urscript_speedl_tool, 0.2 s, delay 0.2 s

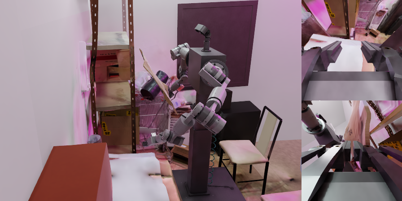R 134 740 2319, -9 -32 -94, -86 51 -9, 6. L -1 840 1488, -22 60 77, 96 0 28, 49. Camera 1060, 0 34 94, 100 0 0

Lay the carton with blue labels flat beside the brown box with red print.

speedl(in_tool([0.106, 0.024, -0.015, -0.19, 0.12, 0.44]), a=5) # right
rq_move(255) # right
speedl(in_tool([0.000, 0.000, 0.000, 0.00, 0.00, 0.00]), a=5) # left
rq_move(83) # left
